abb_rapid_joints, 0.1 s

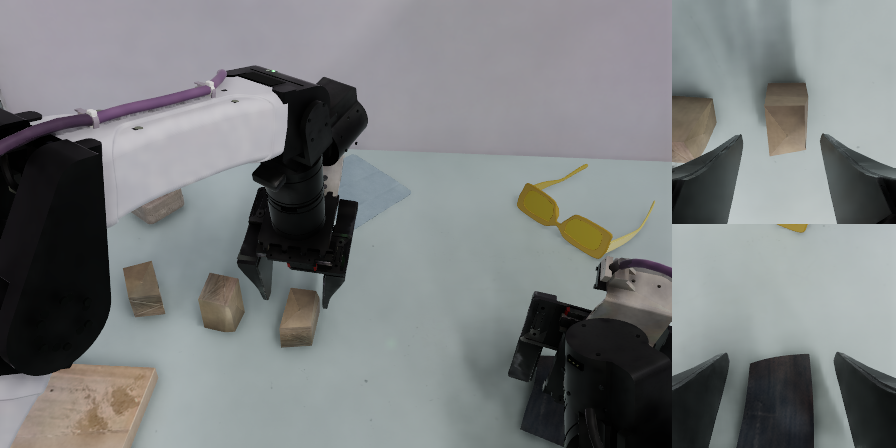R joints 27 98 20 57 42 16, 356 -243 53, 92 -28 -27, -29 -96 -1, 87. L joints -31 137 122 -64 -6 -23, 414 68 62, 22 -1 -98, -11 -99 -1, 64. Camera -34 7 565, 75 3 -67, 5 -100 1
T_ROB_R: MoveAbsJ [26.5,98.5,19.5,56.9,41.6,15.7], vmax, fine, tool0;
T_ROB_R: g_MoveTo 86.8;
T_ROB_L: MoveAbsJ [-30.8,136.6,121.6,-64.3,-5.7,-23.0], vmax, fine, tool0;
T_ROB_L: g_MoveTo 64.1;

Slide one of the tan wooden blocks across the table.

T_ROB_L: MoveAbsJ [-30.8,137.2,116.2,-57.6,-5.7,-23.0], vmax, fine, tool0;
T_ROB_L: g_MoveTo 63.4;
